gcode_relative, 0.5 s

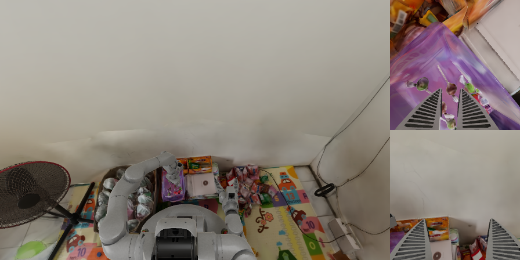R 409 -247 551, 93 -1 -36, -1 -100 1, 119. L 519 86 241, 5 0 -100, -57 -82 -2, 33. Camera -125 -64 1653, 64 0 -77, 0 -100 0

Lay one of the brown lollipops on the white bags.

T2 G91 G1 X0.7 Y-1.1 Z-18.7 A0.1 B0.1 C0.2 S10.4
